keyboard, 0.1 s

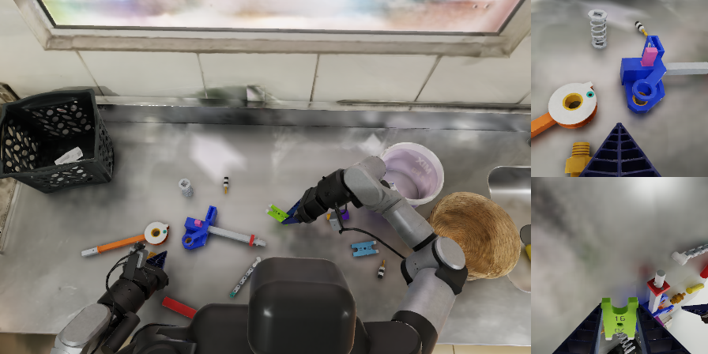R 79 1131 363, -59 78 -20, -35 -47 -81, 36. L -262 1124 257, 35 53 77, 93 -10 -36, 0. Camera 1181, 1 92 40, 100 -1 0

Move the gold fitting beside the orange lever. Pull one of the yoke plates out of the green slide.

R> d2 r1 w3 i1 q1 l1 x36
